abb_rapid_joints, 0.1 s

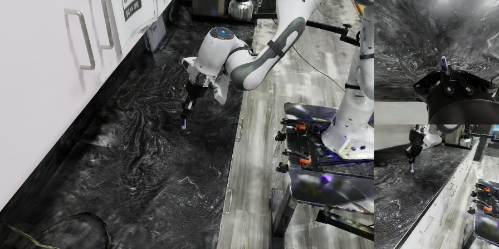R joints 0 14 13 -125 -19 156 28, 622 138 121, 33 -1 -94, 2 100 0, 16. Camera 461 967 815, 14 -74 -66, -98 -18 0
MoveAbsJ [-0.3,13.6,13.1,-124.9,-19.0,156.3,27.9], vmax, fine, tool0;
g_MoveTo 16.3;

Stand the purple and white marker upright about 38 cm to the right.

MoveAbsJ [-1.4,12.0,14.2,-126.3,-17.7,155.7,25.9], vmax, fine, tool0;
g_MoveTo 0.3;
